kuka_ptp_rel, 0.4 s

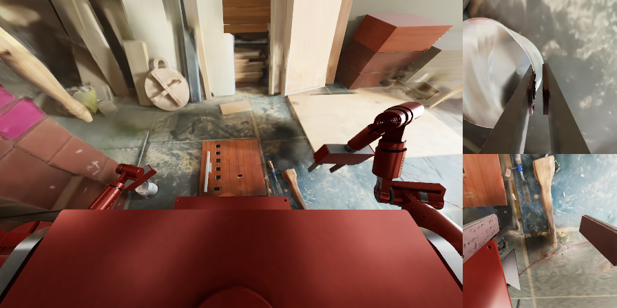R joints 140 -59 -101 -101 50 141 26, 372 -410 385, 0 1 -100, -1 -100 -1, 94. L joints -89 -73 101 -85 -7 74 -59, 418 554 93, 14 15 -98, 73 -68 0, 6. Torso joints 160. Base. Camera 115 2 928, 53 0 -85, 0 -100 0

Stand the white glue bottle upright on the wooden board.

L: PTP_REL {A1 0.11, A2 0.02, A3 0.01, A4 -0.94, A5 -0.15, A6 0.77, A7 -0.01}
L: GRIP(0.6)
